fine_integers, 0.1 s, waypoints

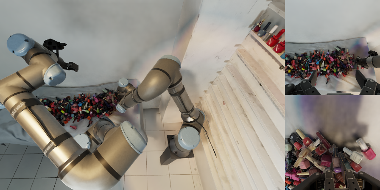R 458 151 144, 11 25 -96, -69 -68 -26, 21. L 370 366 628, 49 2 -87, -2 -100 -3, 87. Camera -188 -29 1145, 57 -4 -82, -6 -100 0
45750,15069,14449,-26482,10859,-148,2105,37008,36634,62848,-30105,446,-7949,8743

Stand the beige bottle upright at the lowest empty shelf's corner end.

46200,16127,13523,-26496,10772,-170,2071,37009,36635,62849,-30104,446,-7950,8744
